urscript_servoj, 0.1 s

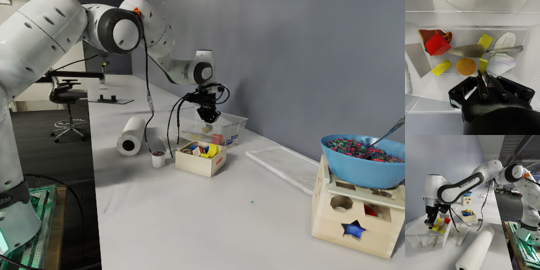R joints 13 45 14 -75 -14 129 10, 717 311 47, 14 6 -99, -36 93 0, 12. Camera 213 -620 362, 43 85 -32, 90 -44 4
servoj([0.2337, 0.7850, 0.2454, -1.3176, -0.2374, 2.2448, 0.1742])
rq_move(219)

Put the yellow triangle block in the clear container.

servoj([0.2444, 0.8027, 0.2343, -1.3065, -0.2408, 2.2612, 0.1739])
rq_move(255)
